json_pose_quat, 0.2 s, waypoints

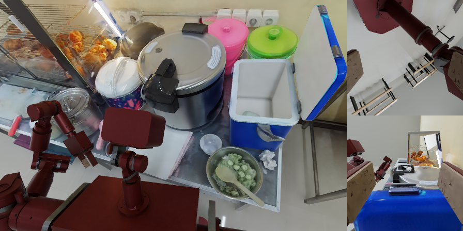R 630 -486 537, 13 99 4, 99 -13 -3, 56. L 389 345 128, -61 -47 -64, 1 -81 59, 74. Base. Head -10 66. Camera 228 -159 841, 50 20 -84, 15 -98 -15
{"right": {"position": [0.630, -0.486, 0.537], "rotation": [0.483, -0.529, -0.449, -0.534], "gripper": 0.056}, "left": {"position": [0.389, 0.345, 0.128], "rotation": [0.295, 0.900, -0.096, -0.305], "gripper": 0.074}, "base": [0.000, 0.000, 0.000], "head": [-0.174, 1.149]}

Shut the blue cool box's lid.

{"right": {"position": [0.630, -0.479, 0.533], "rotation": [0.488, -0.523, -0.456, -0.530]}, "left": {"rotation": [0.295, 0.901, -0.096, -0.305]}}
